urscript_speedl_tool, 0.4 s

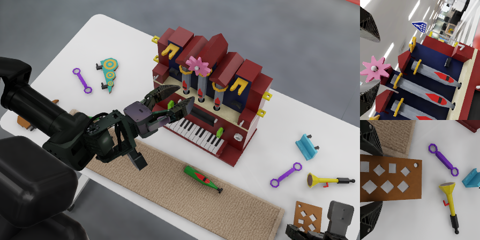R 356 1140 283, 3 86 51, 96 11 -24, 76. L 17 855 564, 80 2 60, -55 40 73, 66. Camera 1204, 0 87 49, 100 0 0

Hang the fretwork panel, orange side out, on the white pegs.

speedl(in_tool([0.095, -0.235, -0.047, 0.78, 0.07, -0.16]), a=5) # right
rq_move(84) # right
speedl(in_tool([0.093, -0.005, -0.070, 0.91, 0.37, -0.36]), a=5) # left
rq_move(47) # left
